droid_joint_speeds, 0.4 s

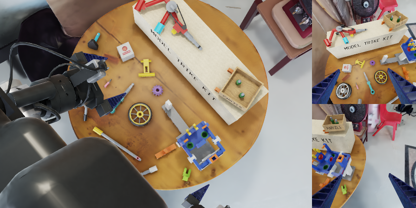R joints 39 -19 17 -119 -3 14 -86, 244 -214 211, 81 14 -57, 16 -99 -1, 103. L joints 46 23 -12 -140 11 30 94, 245 216 289, 78 -17 -61, -25 -97 -5, 103. Camera 166 -33 1312, 11 12 -99, 74 -67 0

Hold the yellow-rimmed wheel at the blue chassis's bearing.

[0.00, 0.00, 0.00, 0.00, 0.00, 0.00, 0.00, 0.00, -0.43, 0.40, -0.15, 0.19, 0.10, 0.32, 0.20, 0.12]
